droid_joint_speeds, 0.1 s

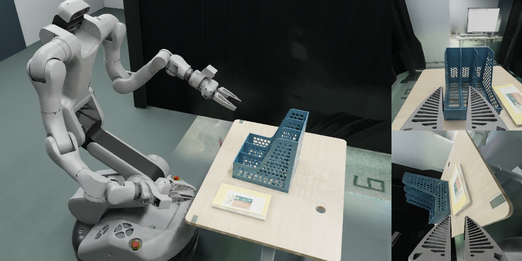R joints -68 -11 28 -86 64 -79 8, 400 -180 88, 61 67 -43, -15 -43 -89, 31. L joints 80 5 -8 -143 -4 68 -9, 450 260 270, 91 -5 -42, -6 -100 -1, 56. Base. Camera 799 -1193 1136, -29 77 -56, 94 35 0

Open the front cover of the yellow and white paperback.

[0.00, 0.00, 0.00, 0.00, 0.00, 0.00, 0.00, 0.75, 0.00, 0.00, 0.00, 0.00, 0.00, 0.00, 0.00, 0.54, 0.046, -0.014, 0.00]
